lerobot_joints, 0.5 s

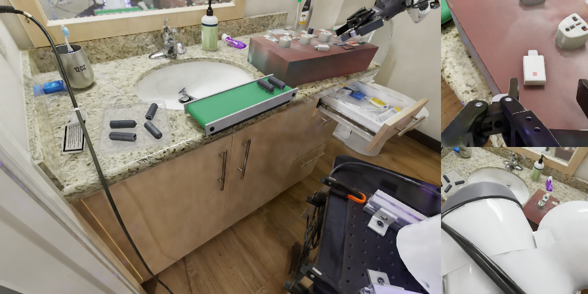R joints -83 26 5 -102 49 109 55, 559 297 141, -28 71 -65, 93 36 -1, 55. Camera -309 314 354, 65 30 -70, 45 -89 4
{"j1.pos": -82.7, "j2.pos": 25.9, "j3.pos": 5.0, "j4.pos": -102.3, "j5.pos": 49.4, "j6.pos": 109.1, "j7.pos": 54.5, "grip.pos": 63}

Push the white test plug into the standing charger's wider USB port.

{"j1.pos": -83.0, "j2.pos": 25.1, "j3.pos": 5.1, "j4.pos": -103.3, "j5.pos": 49.8, "j6.pos": 108.3, "j7.pos": 53.3, "grip.pos": 63}
